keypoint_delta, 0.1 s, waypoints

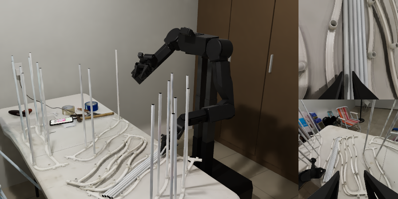R -64 509 1793, -38 45 -81, -89 4 45, 42. L 72 884 1550, -53 80 -28, -79 -35 50, 16. Camera 921, 0 34 94, 100 0 0

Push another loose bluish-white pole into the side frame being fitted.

R500500500504499498496500502 L501504501503502498496499502
